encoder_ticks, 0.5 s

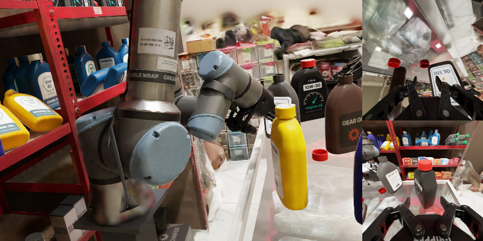R joints -74 -127 -103 -15 146 -60, 612 -114 126, 0 87 -50, 100 0 0, 87. L joints -116 -109 -153 40 82 -168, 332 39 79, 60 -44 -67, 65 76 7, 56. Camera -555 -6 380, 89 35 -28, 32 -93 -16
1211,607,882,1880,3711,1366,87,725,806,303,2502,2984,140,56

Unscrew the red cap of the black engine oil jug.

1211,607,882,1880,3711,1366,86,723,987,337,2241,2986,265,56
